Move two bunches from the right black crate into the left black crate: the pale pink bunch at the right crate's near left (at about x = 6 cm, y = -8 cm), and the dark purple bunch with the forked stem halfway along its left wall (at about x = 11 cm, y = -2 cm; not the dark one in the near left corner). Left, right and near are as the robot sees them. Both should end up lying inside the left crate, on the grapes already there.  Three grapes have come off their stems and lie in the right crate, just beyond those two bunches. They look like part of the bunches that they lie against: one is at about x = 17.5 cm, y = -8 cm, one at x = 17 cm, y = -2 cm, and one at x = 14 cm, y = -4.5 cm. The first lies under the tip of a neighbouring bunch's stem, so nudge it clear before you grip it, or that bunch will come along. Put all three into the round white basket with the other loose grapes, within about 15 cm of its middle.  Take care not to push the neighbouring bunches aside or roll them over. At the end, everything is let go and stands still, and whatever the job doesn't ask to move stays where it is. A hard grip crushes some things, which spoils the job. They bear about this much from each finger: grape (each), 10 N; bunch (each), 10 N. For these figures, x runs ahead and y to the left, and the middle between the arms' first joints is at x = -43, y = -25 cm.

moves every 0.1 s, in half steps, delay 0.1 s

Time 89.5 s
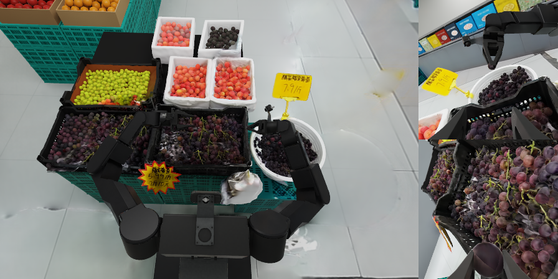C560 R556734401421553530561571534023e622732317 L488713397600500497497542409039e391717343

R573544505498514477500e531462472
R571548504498512477500e530462475
R574554502494512474500
R572540508500514476500
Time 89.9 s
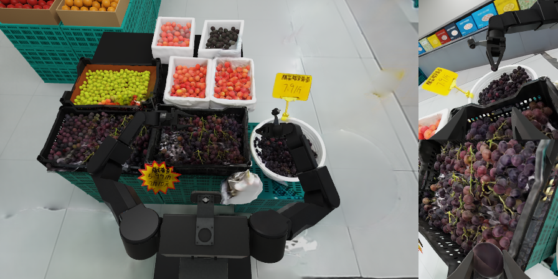C560 R568743401433565535574561529023e627727312 L488713397600500497497542409039e391717343

R567542506500514476500
R567550501497514475500
R566554499496512478500
R565560498496512478500
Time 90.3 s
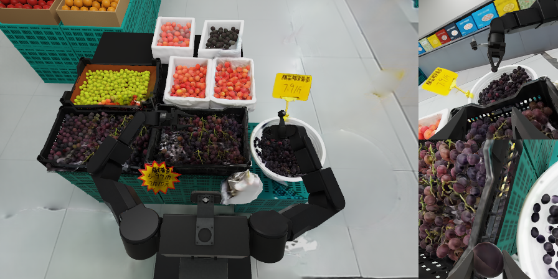C560 R580750403447575541585547523023e630724310 L488713397600500497497542409039e391717343

R568564499495514476500
R564564496493512477500
R563564497493512477500
R563568497495514476500
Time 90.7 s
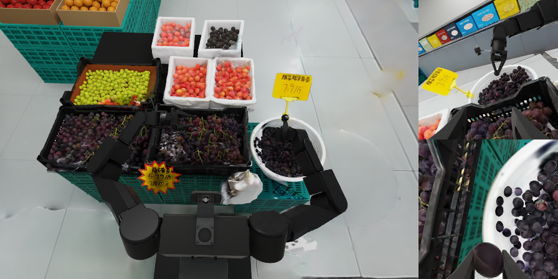C560 R591760404463582543593534516023e630723308 L488713397600500497497542409039e391717343

R560568496496514478500
R558570492494512478500
R558570492494512478500
R552566493495512480500
